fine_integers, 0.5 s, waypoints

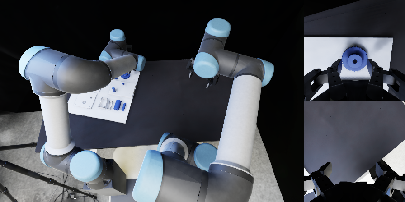R 323 -254 313, 0 0 -100, -69 -73 0, 85. L 612 121 55, 0 0 -100, -25 -97 0, 50. Camera -166 -8 1007, 49 -3 -87, -6 -100 0
32342,-25388,31282,29144,-11635,-19,8480,61165,12056,5499,31141,-4005,15,5014

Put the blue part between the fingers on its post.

32328,-25379,31294,29148,-11626,-24,8500,61135,12047,3776,31149,-4007,22,3740
